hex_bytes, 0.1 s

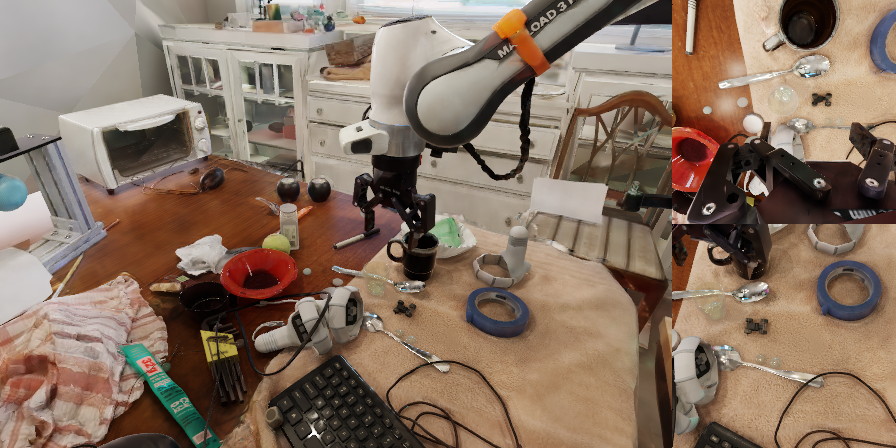R 94 384 580, 1 100 0, 76 -1 -66, 87. Camera 538, 0 52 85, 100 0 0

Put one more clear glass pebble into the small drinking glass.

802805802800800800002
